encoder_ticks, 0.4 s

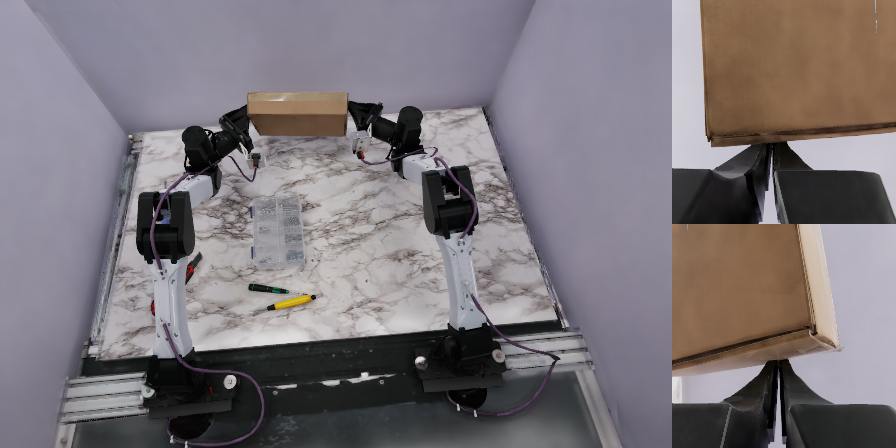R joints 6 148 107 49 -53 -76, 657 -125 169, 52 85 7, 8 -13 99, 0. L joints -5 147 105 50 46 94, 667 157 175, 62 -78 7, 16 4 -99, 0. Camera -129 -25 949, 48 -3 -88, -9 -100 -2
2118,3732,3270,2603,1444,1179,0,1995,3725,3242,2616,2574,3112,0

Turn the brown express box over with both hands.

2122,3785,3287,2659,1459,1171,0,1986,3738,3219,2607,2596,3114,0
